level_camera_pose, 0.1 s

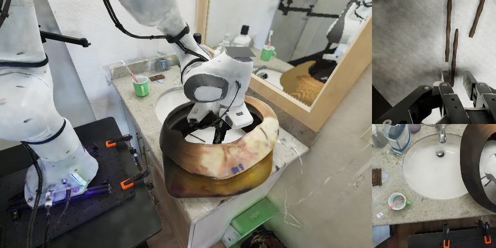R 135 527 442, 0 100 0, 36 0 93, 24. Camera 565, 2 69 72, 100 -3 0
R534632361500600500536500593024

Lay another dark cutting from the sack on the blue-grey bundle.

R534634361500600500539500592024
